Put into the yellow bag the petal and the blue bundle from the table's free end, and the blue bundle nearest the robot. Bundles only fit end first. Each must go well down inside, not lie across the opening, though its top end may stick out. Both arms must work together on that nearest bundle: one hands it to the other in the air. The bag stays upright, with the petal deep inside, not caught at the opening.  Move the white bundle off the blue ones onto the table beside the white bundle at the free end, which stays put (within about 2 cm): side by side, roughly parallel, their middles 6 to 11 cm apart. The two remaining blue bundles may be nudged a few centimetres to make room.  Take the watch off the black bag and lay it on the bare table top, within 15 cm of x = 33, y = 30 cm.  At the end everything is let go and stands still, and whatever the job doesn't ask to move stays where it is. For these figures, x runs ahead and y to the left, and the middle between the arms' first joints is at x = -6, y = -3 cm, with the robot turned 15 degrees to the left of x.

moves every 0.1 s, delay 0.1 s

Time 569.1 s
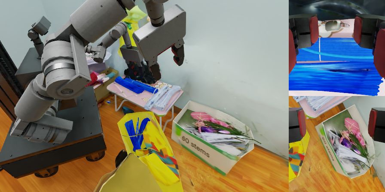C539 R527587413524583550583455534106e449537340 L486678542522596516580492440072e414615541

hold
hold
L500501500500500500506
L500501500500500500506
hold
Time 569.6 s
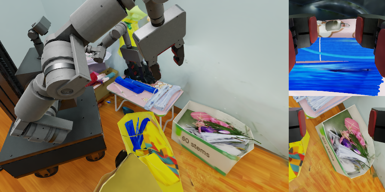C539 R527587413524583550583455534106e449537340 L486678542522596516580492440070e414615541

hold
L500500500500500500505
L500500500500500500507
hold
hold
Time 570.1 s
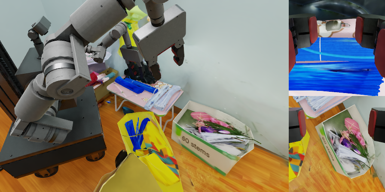C539 R527587413524583550583455534106e449537340 L486678542522596516580492440065e414615541

hold
L500500500500500500510
hold
hold
hold
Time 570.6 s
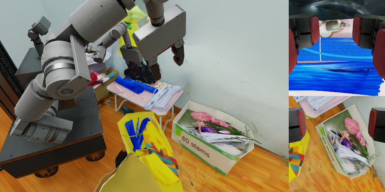C539 R527587413524583550583455534106e449537340 L486678542522596517580492441059e414615541

L500500500500500500509
hold
hold
hold
L500500500500500500508
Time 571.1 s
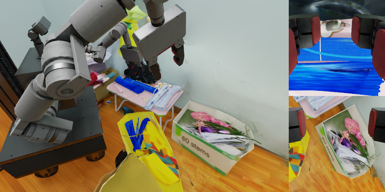C539 R527587413524583550583455534106e449537340 L486678542522596517580492441072e414615541

hold
hold
L500500500500500500505
L500499500500500500508
hold
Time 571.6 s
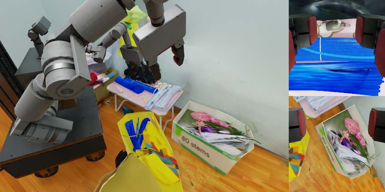C539 R527587413524583550583455534106e449537340 L486678542522596517580492441070e414615541

hold
L500500500500500500505
L500500500500500500509
hold
hold
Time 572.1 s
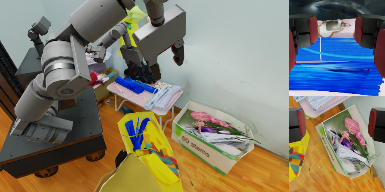C539 R527587413524583550583455534106e449537340 L486678542522596517580492441060e414615541

L500500500500500500505
L500500500500500500506
hold
hold
L500500500500500500506
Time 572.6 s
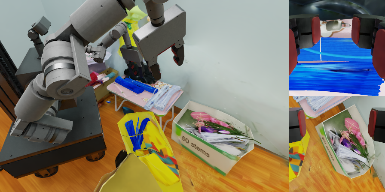C539 R527587413524583550583455534106e449537340 L486678542522596517580492441063e414615541

L500500500500500500507
hold
hold
L500500500500500500506
L500500500500500500507
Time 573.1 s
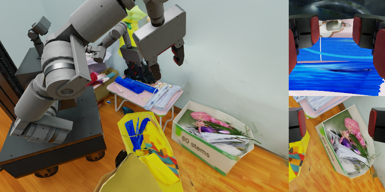C539 R527587413524583550583455534106e449537340 L486678542522596517580492441072e414615541

hold
hold
L500500500500500500505
L500500500500500500506
hold
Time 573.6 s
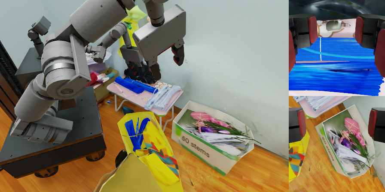C539 R527587413524583550583455534106e449537340 L486678542522596517580492441070e414615541

hold
hold
L500500500500500500509
hold
hold
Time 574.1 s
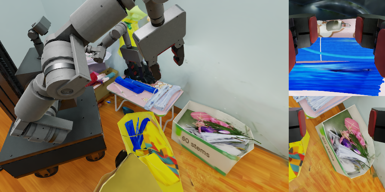C539 R527587413524583550583455534106e449537340 L486678542522596517580492441062e414615541

hold
L500500500500500500509
hold
hold
L500500500500500500506
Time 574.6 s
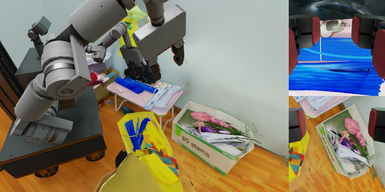C539 R527587413524583550583455534106e449537340 L486678542522596517580492441061e414615541

L500506501500500501540
L500511501499500502538
L501512501499500502514
L501511501
L500509501500501502500e499498507
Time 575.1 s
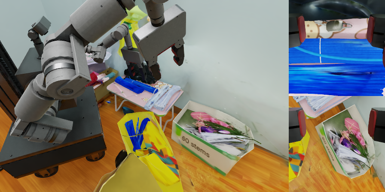C539 R527587413524583550583455534106e449537340 L486682543520597516580493441106e414615542

L499509501e499495507
L499506500
L500505501499500501500
L501506501
L501505500
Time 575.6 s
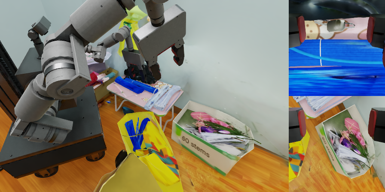C539 R527587413524583550583455534106e449537340 L486686543517597515580495440106e413615543

L500505500500500501500
L500505500
L500505500
L501504500
L500504501499500501500e500495504
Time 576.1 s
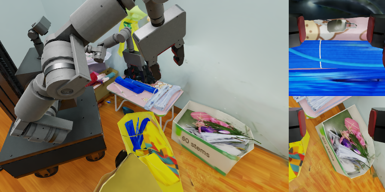C539 R527587413524583550583455534106e449537340 L486688543516598515580495440106e413615544

L500503501e500494505
L500503500
L501503500
L500502500
L500502500
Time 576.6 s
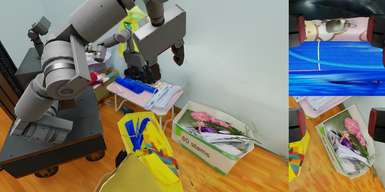C539 R527587413524583550583455534106e449537340 L486690543516598514580496440106e413615545

L500503500
L500503500500500501500
L500502501e501494500
L500502500
L500502500
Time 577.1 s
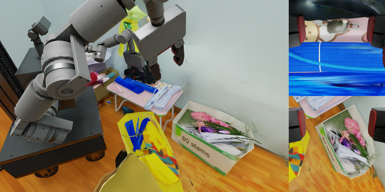C539 R527587413524583550583455534106e449537340 L486691544515598514580496440106e413615545

L500503500
L500503500
L500502500500500501500
Le501495499
L501499500
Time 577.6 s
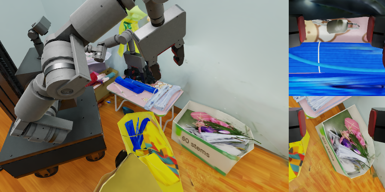C539 R527587413524583550583455534106e449537340 L486693544514598514580497440106e413615545

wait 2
L500501500
L500502500
L499502500499500501500
L499503499
L500503499
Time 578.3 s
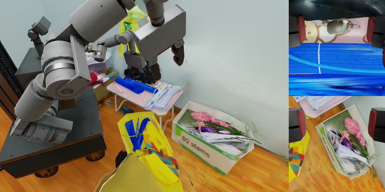C539 R527587413524583550583455534106e449537340 L486693544513598513580497440106e413614545

L500502500
hold
L500501499499500501500
L500502499
L500502500499500501500
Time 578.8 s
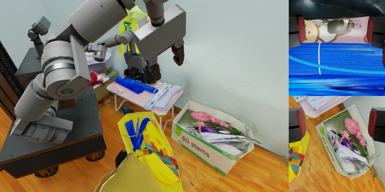C539 R527587413524583550583455534106e449537340 L486694544512598513580498440106e413613545

L500503499
hold
hold
hold
hold
L500500499499500500460
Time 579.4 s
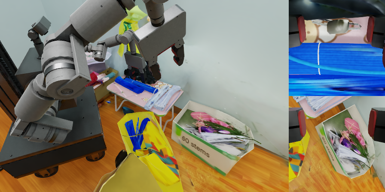C539 R527587413524583550583455534106e449537340 L486694544512599512580498441106e413613545

L499500499499500500460
hold
L500500500500500500512
L500500500500500500507
L499501500500500500506
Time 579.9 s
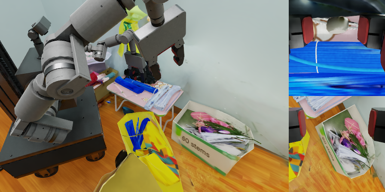C539 R527587413524583550583455534106e449537340 L486694543512599511580497440062e413613545

hold
L499501500500500500506
L499501500
L500500499500500500508
hold
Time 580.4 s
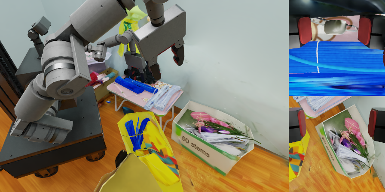C539 R527587413524583550583455534106e449537340 L486694543512599512580497440068e413613545

L499500500500500500507
hold
L500501499499500501505
L500500500499500501506
L500499500500500500505
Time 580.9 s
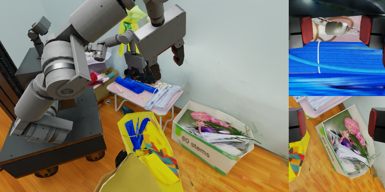C539 R527587413524583550583455534106e449537340 L486694543512599511580497440060e413613545

L500500500500500500509
L500500499500500500506
L500501500500500500506
L499500500500498500507
L499499499500496500505
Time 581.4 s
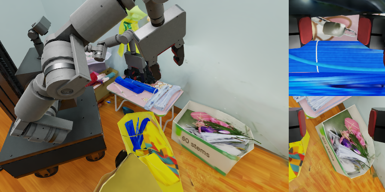C539 R527587413524583550583455534106e449537340 L486694543512599511581497441068e413613545

L499499498500496500507
L498499498500496500500
L499499498500496500508
L499500498500497500500
L499500499500498500507
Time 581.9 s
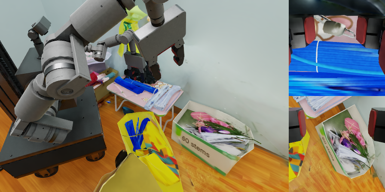C539 R527587413524583550583455534106e449537340 L486694543512599513584497446066e414613544

hold
hold
hold
hold
hold
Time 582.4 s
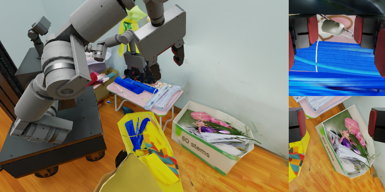C539 R527587413524583550583455534106e449537340 L486693543512599513584497446064e414613543

L500500500500500500540
L500501500500500500540
L500501500500499500521
L498501500500499501510
L498501500500499501508
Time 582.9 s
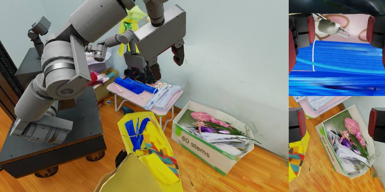C539 R527587413524583550583455534106e449537340 L486693542512598512584496446097e414612543

L499501500500499500508
L498501500499499500507
L498501500499499500506
L498501501500500500506
L498502501500500501506
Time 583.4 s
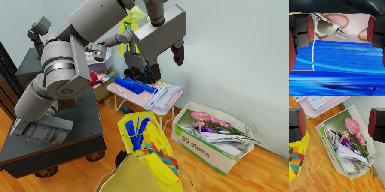C539 R527587413524583550583455534106e449537340 L486693541513599511584495446100e414612543

L499502500500499501505
hold
hold
hold
hold
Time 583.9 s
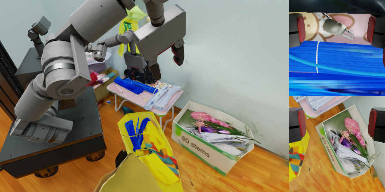C539 R527587413524583550583455534106e449537340 L485694542511599512585497447106e414613544

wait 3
L496495504502502500500e499502502
L487486511507505500500e498506506
L480482516511506500500e497508509
L482487513509505500500e498507507
L492495506504502500500e499504503
L498499502
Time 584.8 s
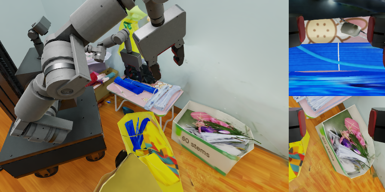C539 R527587413524583550583455534106e449537340 L478687547513596523580504440106e413615546

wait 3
L500501500
L499502500
L499503500
L500503499
L500502500
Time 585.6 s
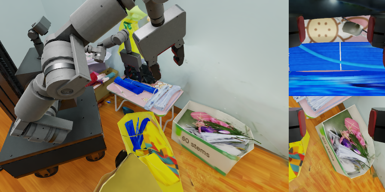C539 R527587413524583550583455534106e449537340 L478688547512597523580504440106e413616546

L499502500
L500503499
hold
L500502500
L500502501
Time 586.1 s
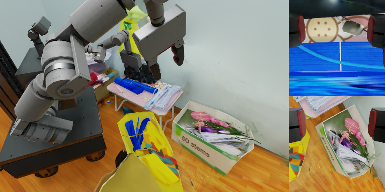C539 R527587413524583550583455534106e449537340 L478690547512597523580504440106e413617546

L500502500
hold
L500502500
L500502500
L500502500
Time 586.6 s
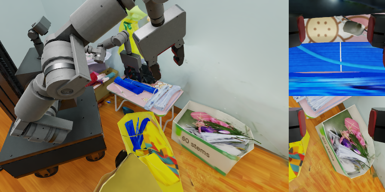C539 R527587413524583550583455534106e449537340 L478690547512597523580504440106e412617546

L500502500
L500503500
L500500500
L500500500
hold
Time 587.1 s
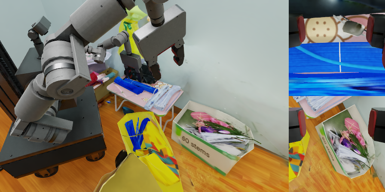C539 R527587413524583550583455534106e449537340 L478691547513596523580504440106e412618546

L500500500
L500498500
L499498499
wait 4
L501500501
L502500501
L502500501
L502500502
L502500502
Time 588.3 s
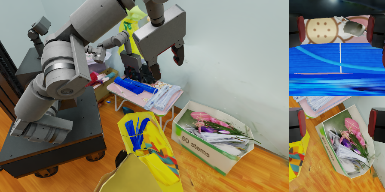C539 R527587413524583550583455534106e449537340 L478691547512596523580504440106e412617546

L502500502
L502500502
L502500502501500500500
hold
L501500501
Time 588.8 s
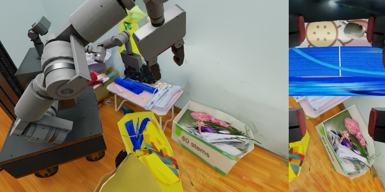C539 R527587413524583550583455534106e449537340 L479691548512596524580505441106e413617546

L502500501
L502500502
L502500502500500499500
L502500502
L502501502
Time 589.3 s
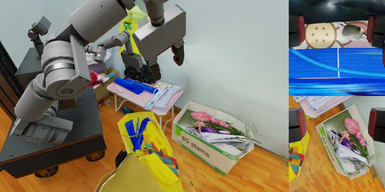C539 R527587413524583550583455534106e449537340 L480690549513596524580504440106e413616546

L502500502
L502500501
hold
hold
hold
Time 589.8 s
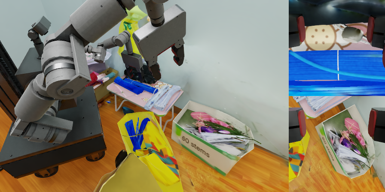C539 R527587413524583550583455534106e449537340 L481691549513596524580504441106e413616546

hold
L500489501504501497500
L499477502507501495500
L499486501504500497500
L500497501
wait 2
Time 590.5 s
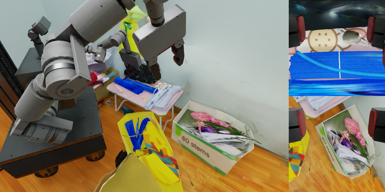C539 R527587413524583550583455534106e449537340 L481685550518594530580504440106e412618547

L499500502502500500500e500502500
L498500509505500497500e498510503
L495500515508500495500e494520508
L492502517509500494500e492524509
L491502514508501493500e490526510
L490502509506501493500e491523509
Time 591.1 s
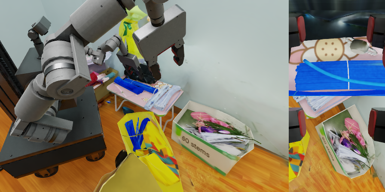C539 R527587413524583550583455534106e449537340 L478685556527587541580504440106e410625549

L492502504503500496500e494515506
L496501502e498505502
L499501501
hold
hold
